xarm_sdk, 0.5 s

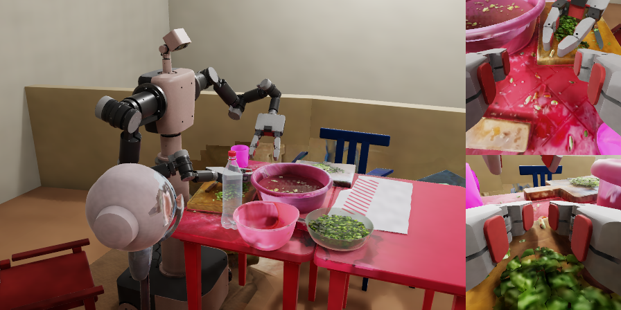R 391 94 49, 41 88 -25, 90 -43 -1, 28. L 409 191 107, 7 -82 -57, -100 -8 -2, 105. Camera 957 -1736 844, -32 88 -34, 94 35 0
right.set_servo_cartesian([390.6, 93.6, 48.7, -177.2, -75.6, 62.0])
right.set_gripper_position(225)
left.set_servo_cartesian([409.4, 190.8, 106.8, -178.3, -55.3, -86.9])
left.set_gripper_position(843)

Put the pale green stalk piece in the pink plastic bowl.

right.set_servo_cartesian([389.5, 93.8, 47.3, -176.5, -75.6, 61.4])
right.set_gripper_position(217)
left.set_servo_cartesian([409.2, 190.7, 106.7, -178.3, -55.3, -86.8])
left.set_gripper_position(850)
